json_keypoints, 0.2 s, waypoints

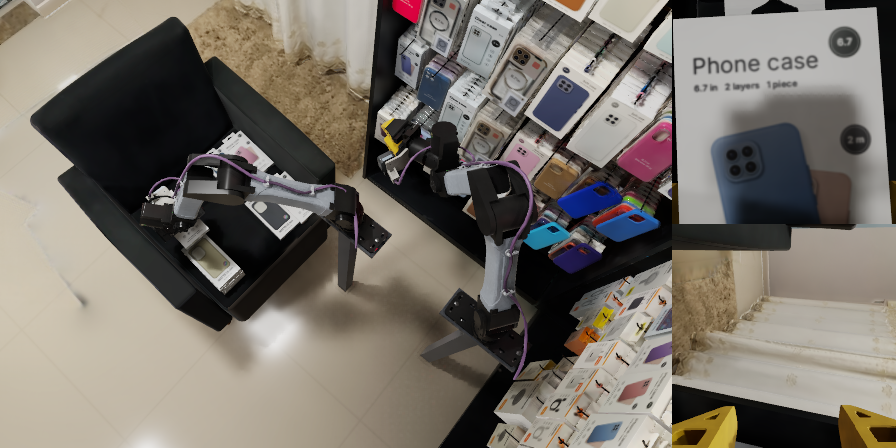R 227 277 375, -1 96 -28, -1 28 96, 45. L -272 641 134, 5 51 -86, 99 -11 -1, 88. Camera -346 -40 1473, 26 22 -94, 65 -76 0
{"right": {"points": [227.5, 162.3, 408.7, 226.8, 268.2, 343.7, 226.2, 286.5, 405.5]}, "left": {"points": [-277.5, 578.9, 236.4, -218.5, 634.8, 133.0, -325.6, 646.5, 134.3]}}

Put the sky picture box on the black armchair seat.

{"right": {"points": [227.5, 162.3, 408.9, 226.8, 268.0, 343.2, 226.1, 286.7, 405.9]}, "left": {"points": [-270.9, 640.4, 227.6, -219.4, 695.8, 122.7, -315.7, 701.2, 122.6]}}
